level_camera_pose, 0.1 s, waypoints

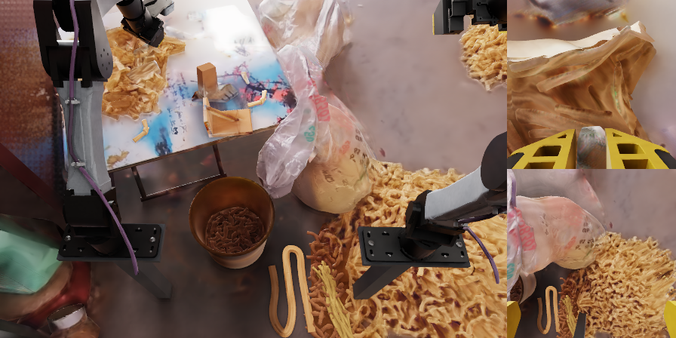R 366 400 516, 2 87 50, 100 -2 -1, 93. L -285 652 801, 5 93 36, 85 15 -51, 15. Camera 718, -1 86 51, 100 1 0
R591600379502587550600498499093 L429663450505593536585515449015

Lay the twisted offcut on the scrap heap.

L429661451504593536585516449000
